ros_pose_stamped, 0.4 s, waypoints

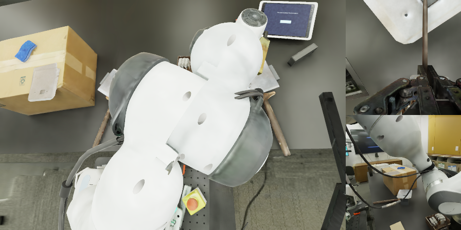R 573 -281 166, 7 13 -99, -96 30 -2, 10. Camera 147 -203 954, 28 20 -94, 3 -98 -20
pose: {position: {x: 0.5726, y: -0.2806, z: 0.1662}, orientation: {x: -0.593, y: 0.802, z: 0.034, w: 0.066}}
gripper: {position: 0.0098}

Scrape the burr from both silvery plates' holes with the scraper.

pose: {position: {x: 0.5726, y: -0.2820, z: 0.1680}, orientation: {x: -0.582, y: 0.809, z: 0.037, w: 0.073}}
gripper: {position: 0.0000}
